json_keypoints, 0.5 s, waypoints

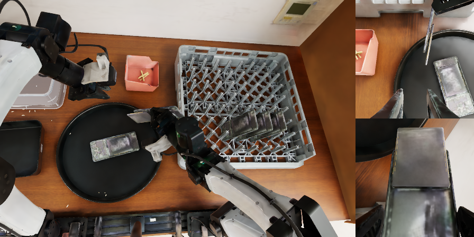R 319 -58 136, 76 45 -46, 17 55 81, 73. L 361 103 207, 4 -61 -79, -100 -3 -3, 25. Camera 48 -12 760, 39 -15 -91, -3 -99 15
{"right": {"points": [227.3, -111.5, 191.4, 311.1, -83.3, 97.9, 326.8, -32.0, 173.4]}, "left": {"points": [355.8, 176.8, 301.4, 338.2, 102.8, 205.9, 382.9, 104.0, 207.2]}}

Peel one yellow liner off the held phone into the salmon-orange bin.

{"right": {"points": [248.4, -105.7, 230.4, 319.4, -75.7, 131.3, 344.1, -36.0, 188.6]}, "left": {"points": [353.9, 125.8, 269.0, 328.8, 59.9, 169.3, 374.2, 57.9, 169.6]}}
